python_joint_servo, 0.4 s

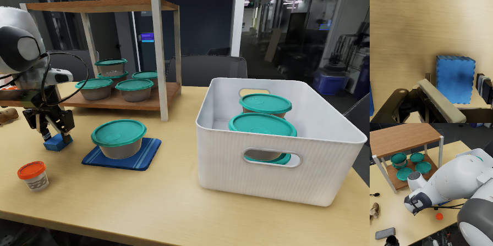R joints 23 6 18 -143 -5 149 19, 354 312 25, 0 0 -100, -45 89 0, 64. Camera 174 -316 338, 71 54 -46, 59 -80 -2
arm.servo_j([0.401, 0.104, 0.310, -2.495, -0.093, 2.598, 0.326])
arm.gripper.move(0.064)

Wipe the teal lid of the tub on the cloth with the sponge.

arm.servo_j([0.400, 0.115, 0.310, -2.483, -0.093, 2.595, 0.326])
arm.gripper.move(0.060)
